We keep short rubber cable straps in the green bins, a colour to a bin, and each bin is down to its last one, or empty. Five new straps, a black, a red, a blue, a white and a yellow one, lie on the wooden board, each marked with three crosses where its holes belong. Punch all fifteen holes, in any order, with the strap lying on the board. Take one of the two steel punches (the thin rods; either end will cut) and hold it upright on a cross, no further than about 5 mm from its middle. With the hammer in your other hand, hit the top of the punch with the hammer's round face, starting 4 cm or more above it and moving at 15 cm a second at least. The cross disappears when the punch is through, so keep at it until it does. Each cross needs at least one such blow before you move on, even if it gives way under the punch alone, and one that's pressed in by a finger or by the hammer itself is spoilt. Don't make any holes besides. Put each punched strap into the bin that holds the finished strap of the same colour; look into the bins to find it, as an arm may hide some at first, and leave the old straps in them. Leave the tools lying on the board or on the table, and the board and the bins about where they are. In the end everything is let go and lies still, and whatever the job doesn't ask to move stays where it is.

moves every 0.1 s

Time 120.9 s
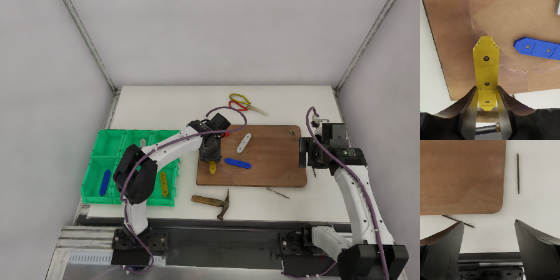C558 R583700350502583556600500496070 L495722362511595528599490495024

L470454487500500500490
L462459484498500502490
L457463483497499502490
L454468481497499502490
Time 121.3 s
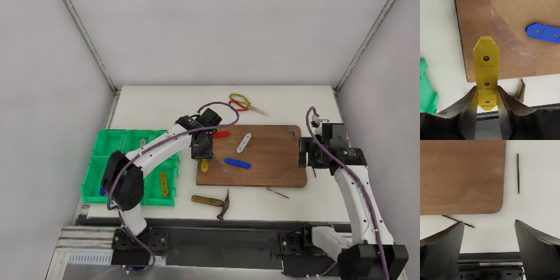C558 R583700350502583556600500496070 L488714360509596527600492495024

L453476477496500502490
L451484473495501503490
L451490472494501503490
L452492472494501502490
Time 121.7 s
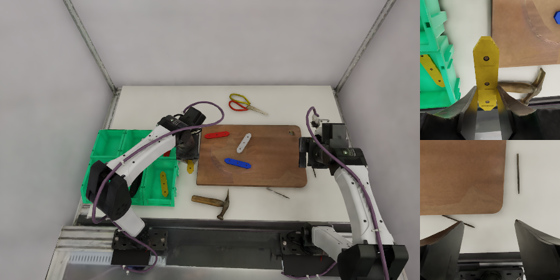C558 R583700350502583556600500496070 L473709356506596526600495497024

L453494473494501502490
L454494473494501502490
L455495473494502502490
L456495473494502502490
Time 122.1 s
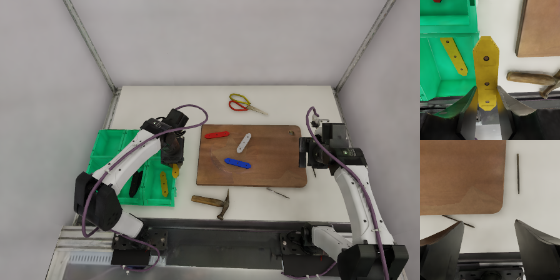C558 R583700350502583556600500496070 L459708351502597522600498498024

L469496477495502501490
L472497477495502500490
L476499479495502500490
L475501478495502500490
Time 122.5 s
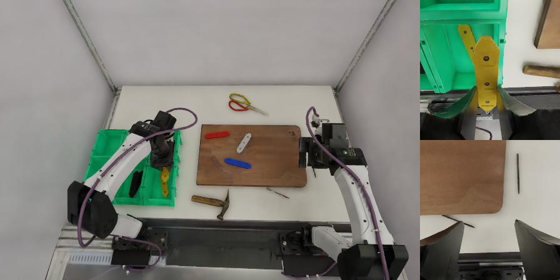C558 R583700350502583556600500496070 L451708348500598520600500497024

L480499481496501500490
L487502483497502499490
L491505485498501499490
L492508487498501498490
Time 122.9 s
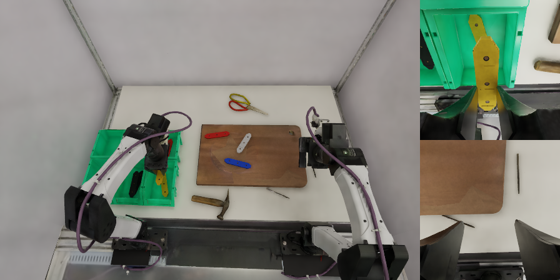C558 R583700350502583556600500496070 L446710345498599517600502496024

L494507490
L496505494501500497490
L497504495501500497490
L497505495501500497490
